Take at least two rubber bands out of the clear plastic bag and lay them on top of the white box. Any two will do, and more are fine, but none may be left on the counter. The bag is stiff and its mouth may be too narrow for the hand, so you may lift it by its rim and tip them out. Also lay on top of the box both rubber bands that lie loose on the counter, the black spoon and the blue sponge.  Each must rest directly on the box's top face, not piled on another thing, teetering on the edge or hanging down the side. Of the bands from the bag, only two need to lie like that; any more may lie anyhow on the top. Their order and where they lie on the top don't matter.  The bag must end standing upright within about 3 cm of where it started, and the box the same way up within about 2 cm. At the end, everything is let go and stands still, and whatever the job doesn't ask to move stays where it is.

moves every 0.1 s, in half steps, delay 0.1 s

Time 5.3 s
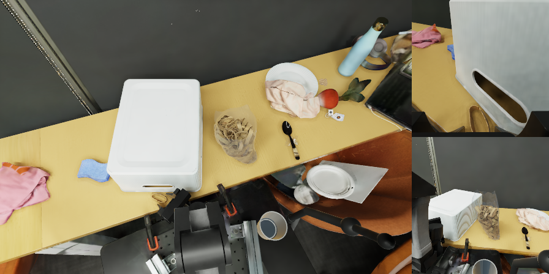C563 R462708296420519557559506580038

R500500500500498500495
R500500500500498500495
R501500498500500500495
R499500497500500500495
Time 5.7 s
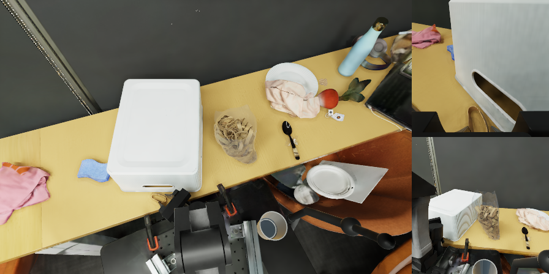C563 R462708297420519557559506580029

R500502496498498499495
R500502496498500499495
R499500497500500500495
R499500497500498500495
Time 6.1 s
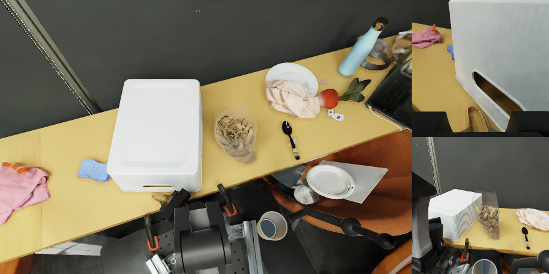C563 R462708297420519557559506580021

R500500496498500499495
R499500497500500500495
R502486495500500500509
R504472491
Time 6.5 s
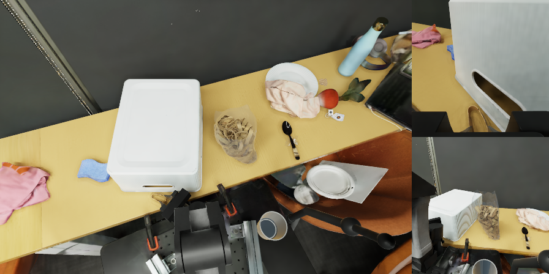C563 R462708296420519557559506580021

R507456490
R507444494
R506444501508500502500
R507452499506498501500
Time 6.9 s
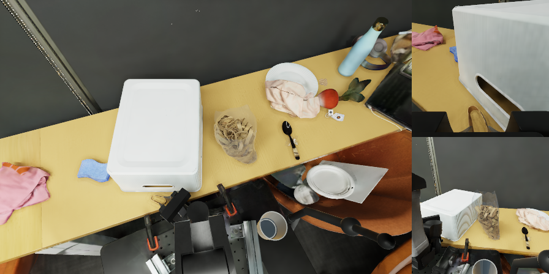C563 R462703294420521557559508580021

R508466497
R509470500506500501500
R508478502506500501500
R506486501
